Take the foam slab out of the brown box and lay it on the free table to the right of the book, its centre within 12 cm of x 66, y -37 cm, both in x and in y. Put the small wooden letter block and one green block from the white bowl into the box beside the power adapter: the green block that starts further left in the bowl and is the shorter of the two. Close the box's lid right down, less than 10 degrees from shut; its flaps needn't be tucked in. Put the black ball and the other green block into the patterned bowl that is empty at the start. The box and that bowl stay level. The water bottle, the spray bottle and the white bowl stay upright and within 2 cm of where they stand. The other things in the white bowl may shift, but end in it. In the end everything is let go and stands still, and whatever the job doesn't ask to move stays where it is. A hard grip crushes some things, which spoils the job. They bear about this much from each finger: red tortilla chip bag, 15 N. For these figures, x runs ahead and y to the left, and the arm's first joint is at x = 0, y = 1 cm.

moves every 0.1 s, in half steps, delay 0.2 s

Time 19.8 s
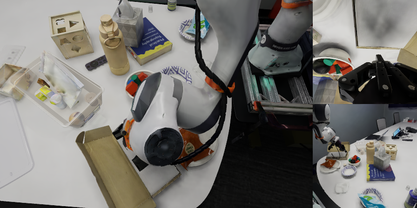C563 R473650310466583545420500440000e559530358

hold
hold
hold
hold
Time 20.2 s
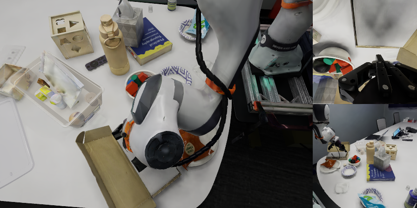C563 R473650310466582546420500440000e559530357

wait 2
R495502503
R490504505
R486506506
R483508507
R488514505
R492518500
R496522499
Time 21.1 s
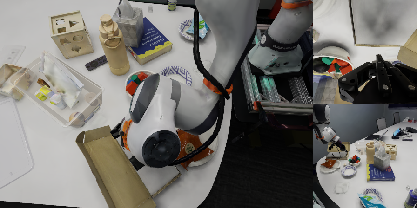C563 R471651311466581547419500441000e558531357

R498520496
R497520495
R497520495
R495518493
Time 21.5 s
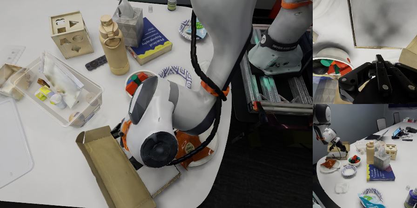C563 R471653311466581547419501441000e557533356

R495520493
R495522493
R495520493
R495520490
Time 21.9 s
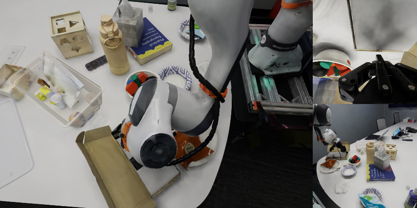C563 R471655312467581548419501441000e557534356

R495520490
R494520489
R494522489
R494518489
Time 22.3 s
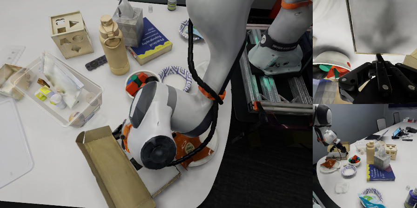C563 R471658312467581548419502441000e556535356

R495514490
R495514490
R495514490
R495514490
R495514490
R500500500500500500500
hold
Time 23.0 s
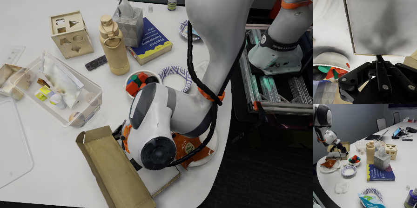C563 R471658312466581548419501441000e556536355

hold
hold
hold
hold
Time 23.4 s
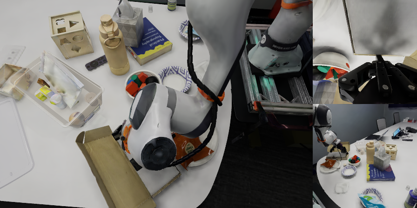C563 R470658312466581548419501441000e556536355

R503502494496500499500
R505504488494500497500
R506506487494500497500
R508510485494500497500
R511514485
R513518482
R516520479
R517522478
R520522475
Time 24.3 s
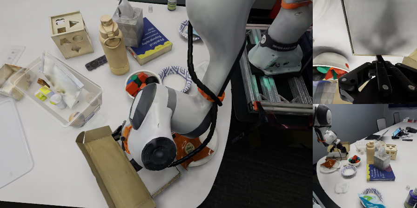C563 R470658311465581548419501441000e556536355

R521522473
R523520475
R520512478
R513506485
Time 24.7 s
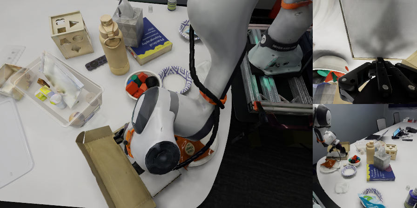C563 R472660308465581547420500440000e556537354

R508500491
R505496494
R504496496
R500494503
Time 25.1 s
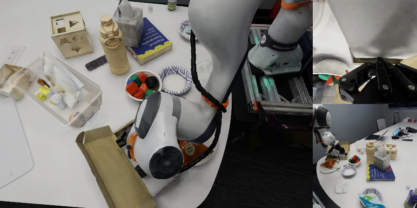C563 R473661307465581547420500440000e557538353

R495494512
R495494512
R498494509
R502494504
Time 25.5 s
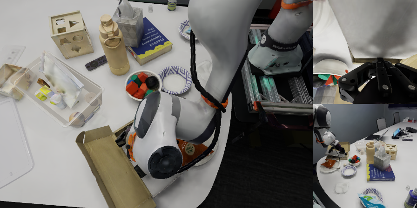C563 R473661307465581547420500441000e556538353

R503496503
R511496494493500493525
R516496485488500489525
R523496475481500483540
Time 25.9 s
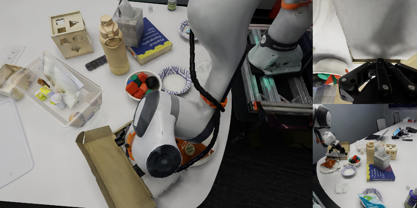C563 R473661307465581547419500441000e556538353

R531494469475498477537
R534492466469496475538
R534492466467496473529
R535490473469496475519
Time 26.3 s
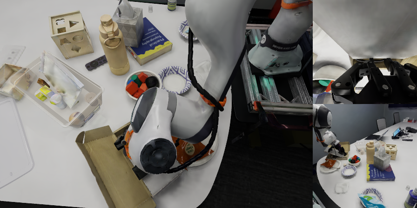C563 R475663303472588539418499443035e555538355

R538492475470494476510
R536490484476494479500
R533490490481494483500
R529490494488494489500
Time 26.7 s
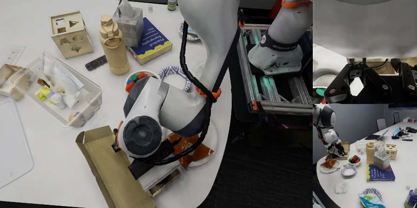C563 R476663299481594526418499443060e553537360

R527490497494494492500
R525464499495494493500
R525438499497496495500
R533400487484494494519
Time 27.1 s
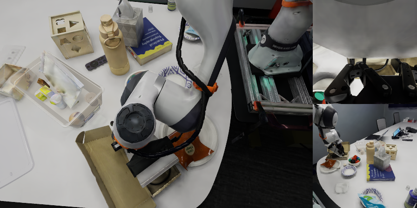C563 R477663298486597519418499443060e552536363

R540370479475494491519
R543370482473494492526
R542384492477494493516
R539426505486494495507
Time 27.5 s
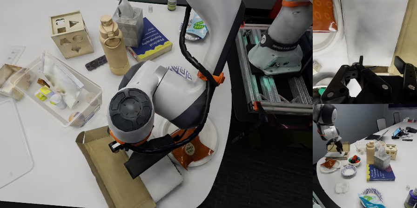C563 R479652293489599510418496443077e554531366

R535462509494494497500
R530486511499494499500
R527496508500494497500
R523494507
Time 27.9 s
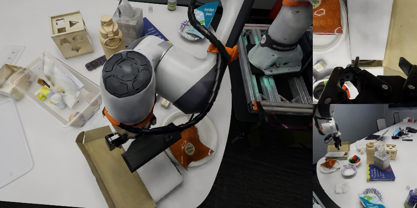C563 R481640291490599502418493443088e558523371

R519490509
R515488508
R509490508
R506492505
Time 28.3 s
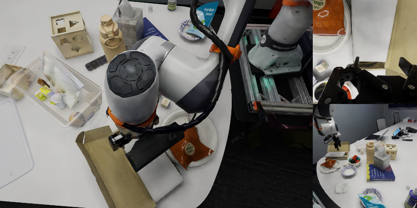C563 R483641292491600502419494442088e558523372

R503496503
hold
hold
R497504497
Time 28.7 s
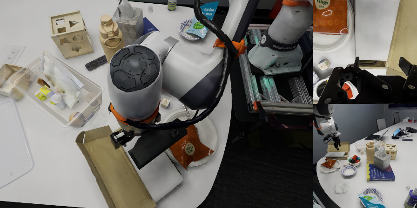C563 R484639293491600502419494441088e560521373

R497504497
R497504497
R497502497
R497504497
R497504497
R497504497
R497502497
R497502497
R497502497
R497502497
R497502497
R497500497
R497500497
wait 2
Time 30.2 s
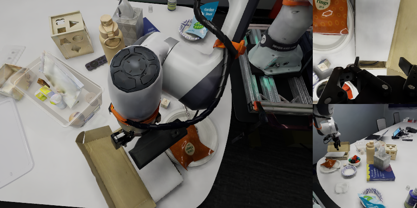C563 R484640292491600501419494441088e559521373

hold
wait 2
R485516519503500500489
R471534538505500497489
R460548553507500495476
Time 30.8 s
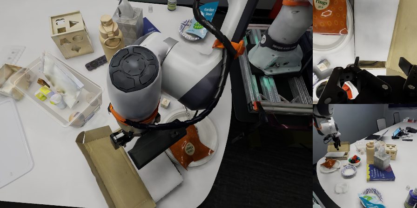C563 R484640292491600501419494441087e559522373

R459552555507498495485
R463548547507498495487
R469538537507498495500
R475526531505498497500
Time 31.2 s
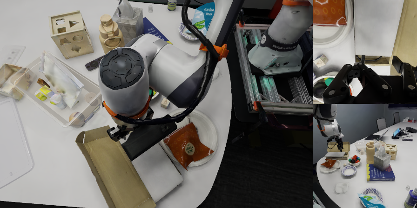C563 R479646299493600504419497442063e557524373

R480520525507498498500
R484518524506498500500
R488516522506498500500
R490516520506498500500
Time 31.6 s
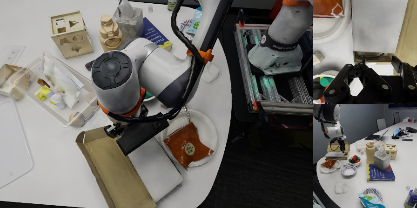C563 R476651302495600504419498442062e554528373

R490516520506498500500
R488516519506498500500
R490514518507498501500
R492508515506498503500
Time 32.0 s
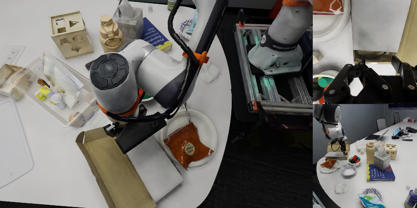C563 R475653304496600505419499442062e553530374

R492504512506498503500
R493500510506498503500
R493500510506498503500
R495500509506498503500
